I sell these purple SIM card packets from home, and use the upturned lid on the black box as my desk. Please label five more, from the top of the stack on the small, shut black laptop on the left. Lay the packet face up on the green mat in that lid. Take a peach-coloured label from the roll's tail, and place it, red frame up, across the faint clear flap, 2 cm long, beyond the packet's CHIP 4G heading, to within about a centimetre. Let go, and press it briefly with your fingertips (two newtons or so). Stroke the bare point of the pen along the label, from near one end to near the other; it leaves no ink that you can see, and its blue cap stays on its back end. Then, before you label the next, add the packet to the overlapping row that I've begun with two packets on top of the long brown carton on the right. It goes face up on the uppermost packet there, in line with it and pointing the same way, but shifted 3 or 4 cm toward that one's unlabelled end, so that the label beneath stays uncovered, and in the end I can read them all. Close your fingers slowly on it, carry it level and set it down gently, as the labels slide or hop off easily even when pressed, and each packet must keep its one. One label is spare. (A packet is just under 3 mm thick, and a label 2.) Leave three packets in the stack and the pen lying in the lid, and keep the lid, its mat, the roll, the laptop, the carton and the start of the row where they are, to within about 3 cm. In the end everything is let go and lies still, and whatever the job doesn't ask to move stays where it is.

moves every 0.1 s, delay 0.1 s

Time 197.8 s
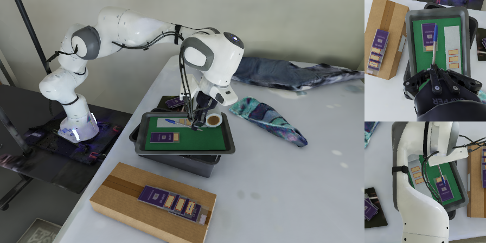C540 R511634403471596502508501600007e423569453

R535503496499500483493
R533506495499500485493
R531507495499500488493
R525505496500499490493
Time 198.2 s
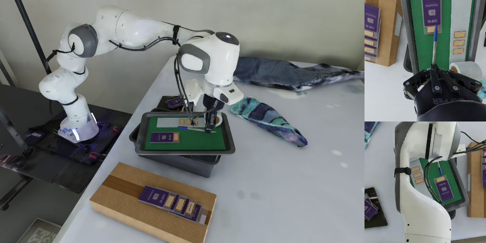C540 R525636401493600500509500600007e421567453

R516507497500499494493
R509510497500499497493
R505511497
R503510497
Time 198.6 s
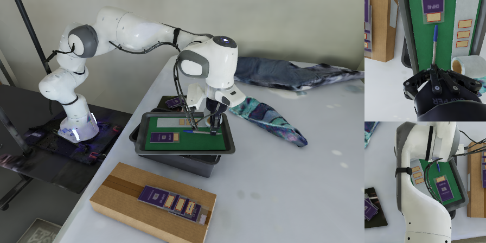C540 R530639401499600500510500600007e421567453

R503508497
R503506497
R503504498
R503502498
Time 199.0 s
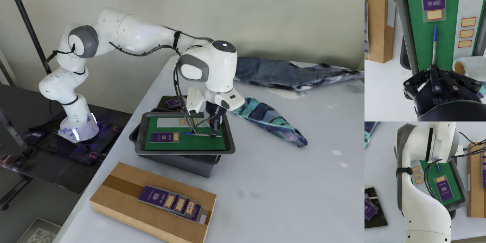C540 R530642401499600501510500599007e421567453

R503501498
R503501497
R503500497
R503500497
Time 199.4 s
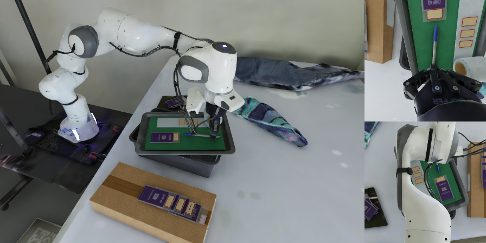C540 R530643401500600501510500599007e421567453

R503500497
R503500497
R503501497
R503501497
R502503498
R502504498
R502506498
R501506498
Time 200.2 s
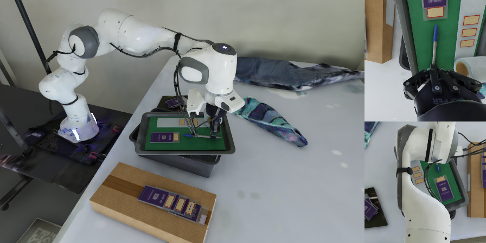C540 R530644400500600500510500599007e421567453

R501506498
R500506499
R500505499
R500505499
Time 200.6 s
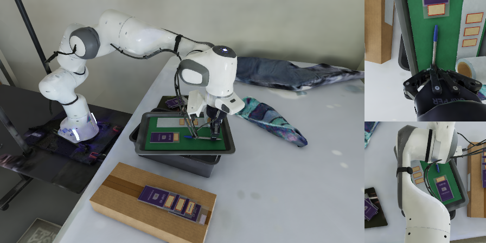C540 R531645400500600500510500599007e422568453

R500503499
hold
hold
hold
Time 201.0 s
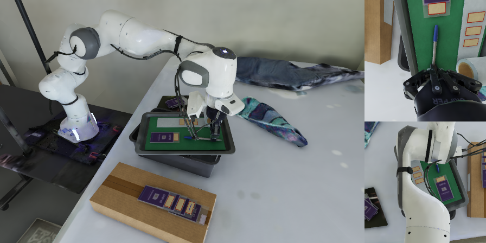C540 R531646400500600500510500599007e422568453

R500500500500498500525
R500500500500499500525
R500494499500499500525
R500489499499500500515
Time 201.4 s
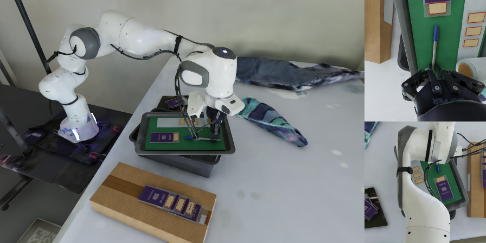C540 R531646400500600500509500600022e422568453

R500479499499500500506
R500470499
R484470500500499501500
R468473502
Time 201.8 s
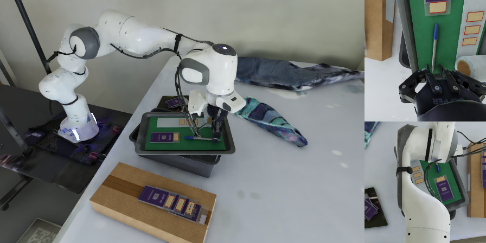C540 R532643400502600500508500600033e421567453

R452480503500498503500
R441485505501497503500
R436488506500497502500
R450491506
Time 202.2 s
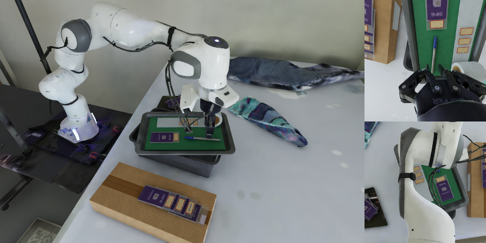C540 R523638400501600501506499600033e415561454

R449493507498497501535
R447496506498497502535
R442497505498496502533
R453497504497497502524
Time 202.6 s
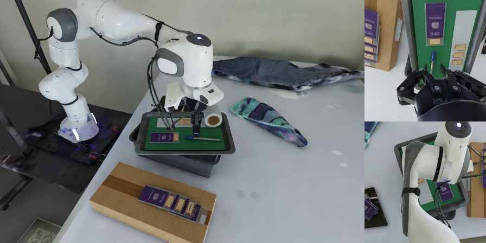C540 R511637401501600502504498600049e406553457

R451499503497497501514
R449501504497497501505
R443504504497497501500
R454502503497497501500
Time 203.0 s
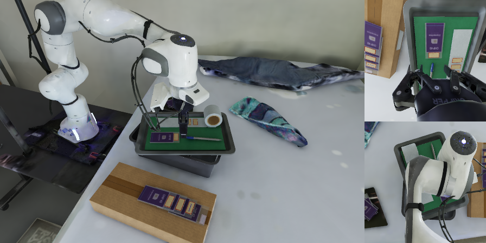C540 R500638402501600502502498600068e397548459

R455502503497497501500
R458502503497498501500
R461503502497498501500
R470507501497498501500
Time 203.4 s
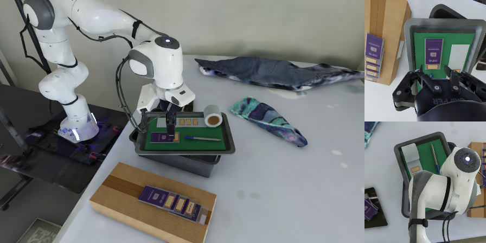C540 R489639403500600502500498600068e388544461

R479509500497498500500
R487509499497499501500
R490509498
R492506497
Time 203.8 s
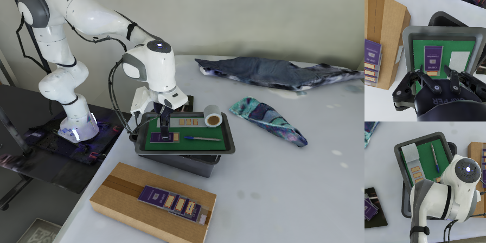C540 R485643403501600502500498600068e385543462

R493504496
R494502496
R495502496
R495501496
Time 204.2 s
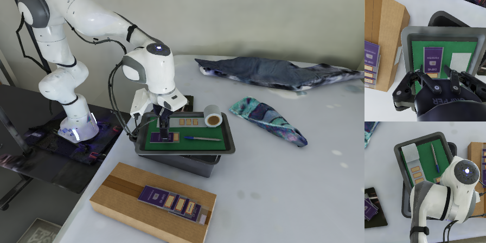C540 R484644404501600502500498600068e385543462

R495501496
R495500496
R495500496
R495500496
R495501496
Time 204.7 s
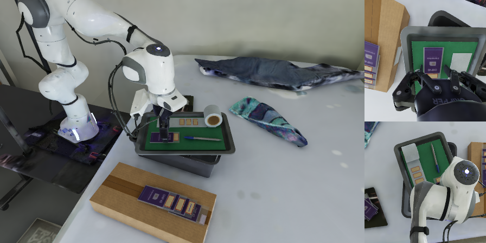C540 R484645404501600502500498600068e385543462

R496501496
R497500498
R498502498
R498504498
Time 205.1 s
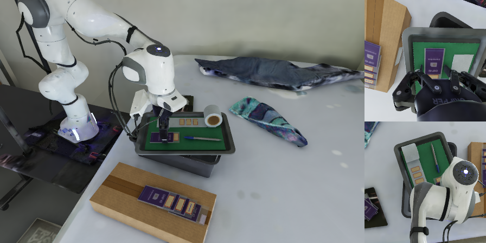C540 R484646403500600501499499600068e385543462

R498505498
R498506498
R498506498
R499506498
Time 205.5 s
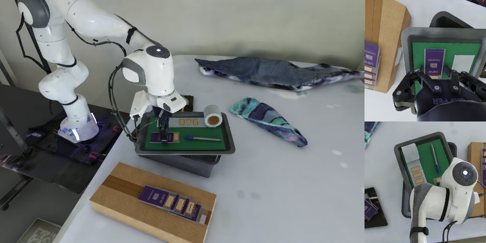C540 R483647403500600501499499600068e385543462

R499505498
R500503498
R500502497
R500501497
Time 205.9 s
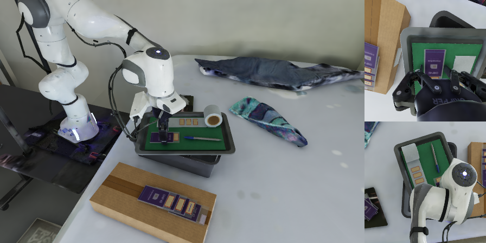C540 R483648403500600500499500600068e385543462

R500501497
R500501498
R500501498
R500501498
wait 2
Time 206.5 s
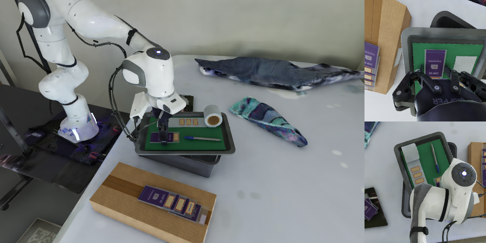C540 R483648403500600500498500600068e385543462

hold
hold
R501500500500501500495
R501500500500500500495
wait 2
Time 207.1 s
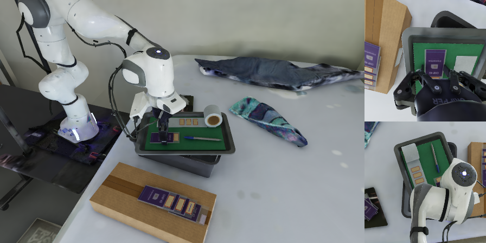C540 R483648402500600499499501600062e385543462

R500501501501500500495
R500501501501500500495
hold
R499502501
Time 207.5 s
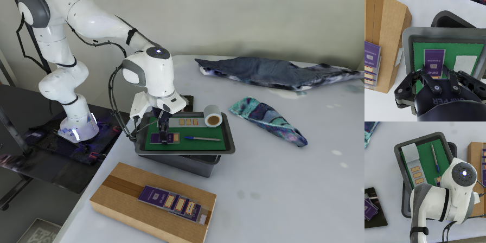C540 R483647402500600499499501600057e385543462

R499502501501500500489
R499502501501500500489
R499502501501500500490
R499502501501500500491
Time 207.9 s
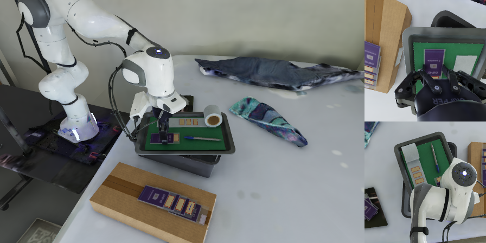C540 R483647402500600499499501600056e385543462

R499502501501500500491
R499502501
R499499501
R499496501
R499490501
R499485501
R499477501
R499470502
R496470490501502500490
R493472478500505499490
R489476466500507499490
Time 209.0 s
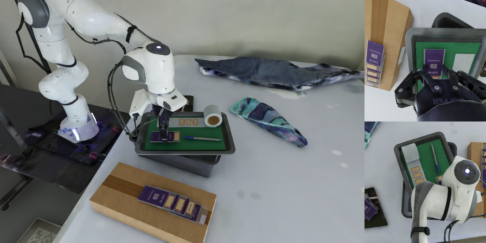C540 R484643400500600499500501600056e385543462

R487480459501509499490
R488483456501509499490
R494486469501506499490
R496489470502507498490
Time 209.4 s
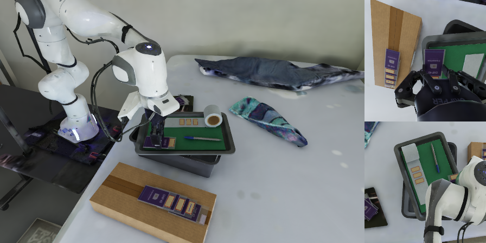C540 R479640388502600497509502600056e385543460

R498490468502507498490
R497490462502509497490
R498490468502507498490
R498493466503508497490
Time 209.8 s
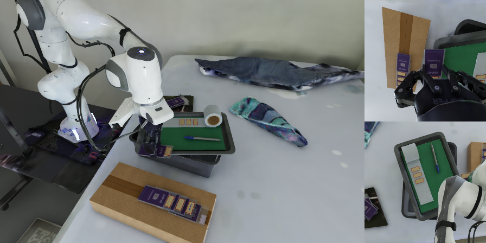C540 R477639377503600496517503598056e387544457

R498496464503508497490
R497498459502509497490
R499497467502506497490
R500502467502505497490
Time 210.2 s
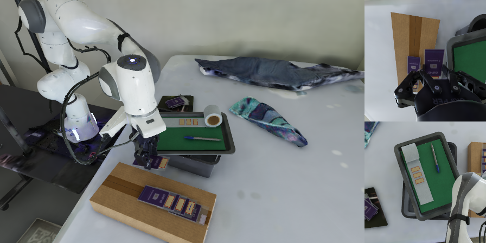C540 R474640365504600496527503596056e390547454

R501507466502504497490
R500512461501504496490
R502508470501503497490
R503509470501502496490
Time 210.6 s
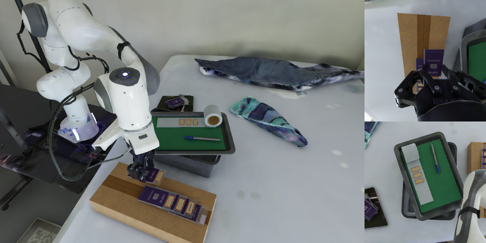C540 R471645356504600497533502594056e394550449

R505507472500501496490
R506505474500501496490
R506505481500500496490
R508506488500499496490
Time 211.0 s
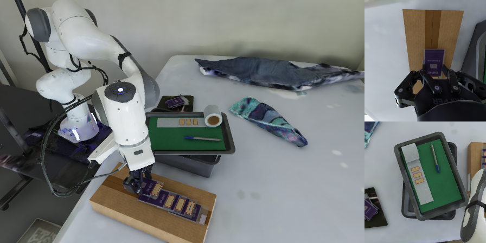C540 R470650349504600497536501593056e398553445

R509504494500499496490
R509502496500498496490
R508499498500498496490
R507498498500498496490
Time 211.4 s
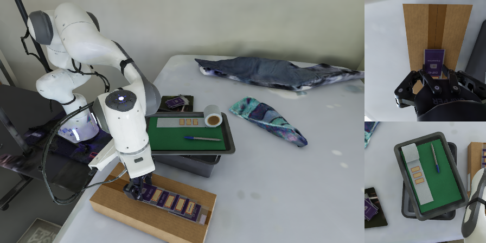C540 R470653347504600497537502593056e400554444

R507496499501498496490
R507495499501498496490
R507495499501499496490
R506494499500499496490
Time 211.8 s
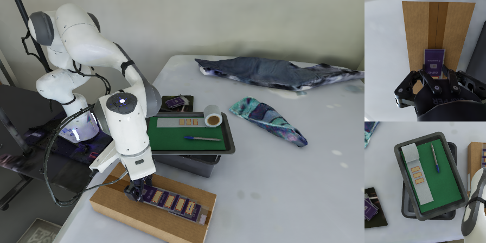C540 R470655347504600497536502593056e400555443

R506493499500499496490
R506493499500499496490
R506494499500499496490
R506494499500499496490
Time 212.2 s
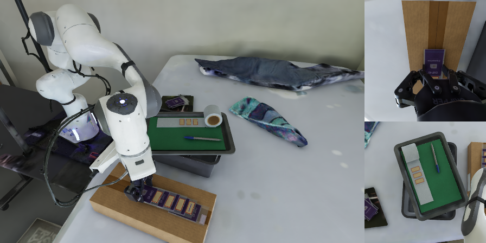C540 R470655347504600497536502593056e401555443

R505495500501498497490
R504496500501498497490
R504498500501499497490
R503500500
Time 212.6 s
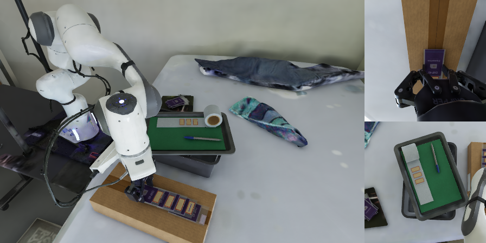C540 R471655347505600497536501593056e401555443

R504502500
R504503500
R504503501
R504503501500498497490
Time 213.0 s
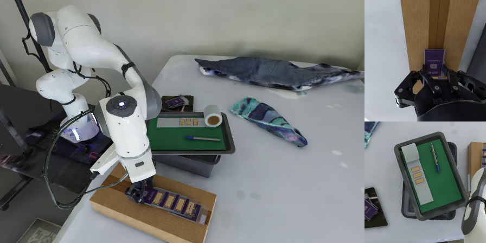C540 R471657346505600497537501593056e401555443

R503501501500498497490
R503501502
R503501502
R503501502
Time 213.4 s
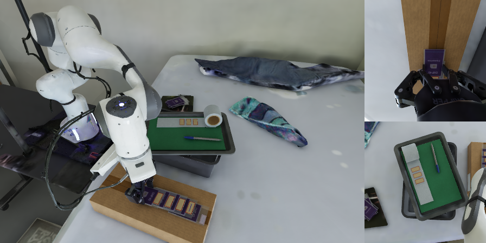C540 R471657346505600497536501593056e401556443

R503501502
R502501502
R502500503
R501500503
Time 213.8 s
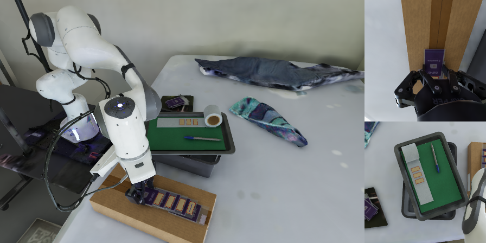C540 R471657346507600497535501594056e401556443

R501500503
R501500503
R501500501500500500514
R500499499500500500506
R500499499500500500506
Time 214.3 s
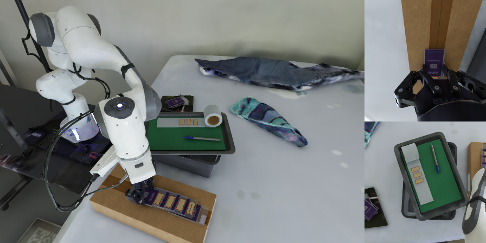C540 R471657346507600497535501594060e401556443

hold
R500498499
R500498499
R500498499
R500498499
R500498499
R500498499
R500498499
R500498499
R500498499
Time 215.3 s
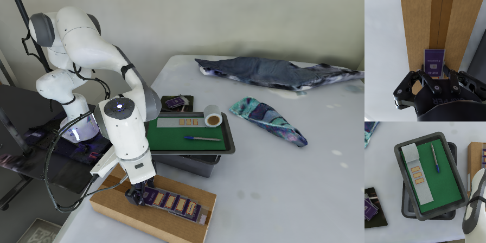C540 R471657346507600497535500593061e401556442

hold
hold
hold
R501499501500500500508
R500499502501500500508
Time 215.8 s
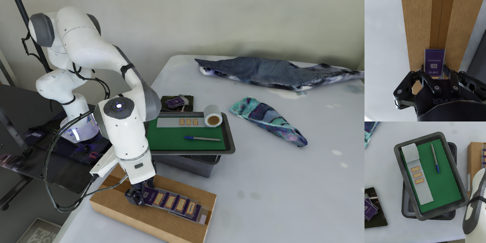C540 R472657345507600497536501593062e401556442

R500495502501500500506
R500490502
R499483502
R498477503
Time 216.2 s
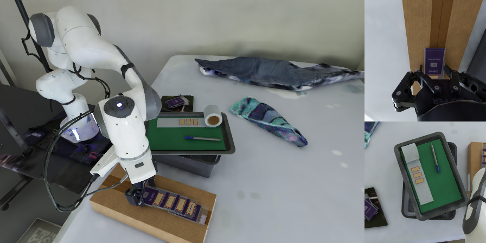C540 R472656345508600496535501594069e401555442

R497465508501499501500
R496456511
R496457524501497502500
R498463536501495503500
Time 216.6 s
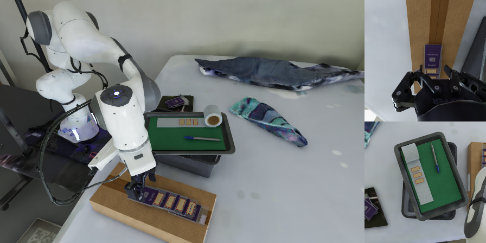C540 R473647345509599496534501594069e399554444

R499470546501494503500
R497483539501496503500
R495493543502496503500
R494500547502495504500
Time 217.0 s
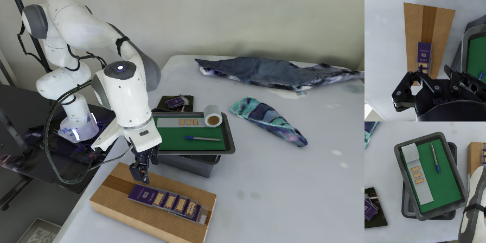C540 R476637354509599496527501596069e394550449

R494502554501493504500
R494502546501495503500
R494501548501495503500
R494501548500495502500
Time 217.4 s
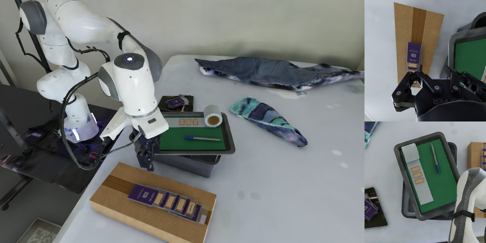C540 R477637364508600498520500598069e391547452

R495502552500494502500
R495502543499495502500
R495501544499495501500
R496502545499495501500
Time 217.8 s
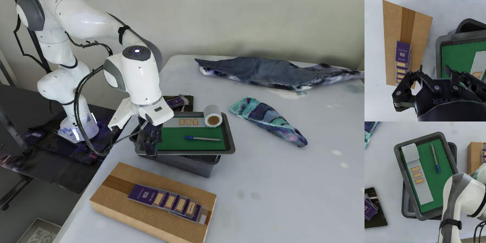C540 R479637378506600500511500599069e387544457

R497502550499494501500
R496502541498496501500
R497502542498495501500
R496503543498495501500
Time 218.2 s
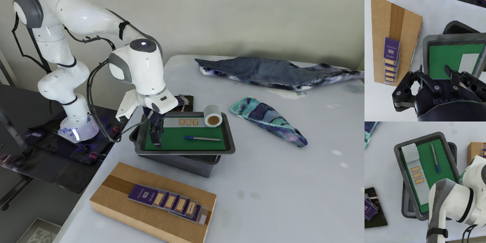C540 R480637390505600500504500600069e383543461

R497503548499494501500
R496503539499495500500
R497503540498495500500
R497503541498495501500
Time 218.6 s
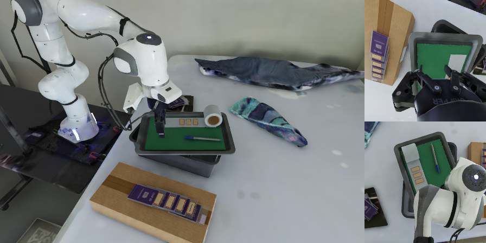C540 R482637402505600501496499600069e379541464

R497503547498494501500
R497503539498495501500
R497503540498495501500
R496503541498495501500
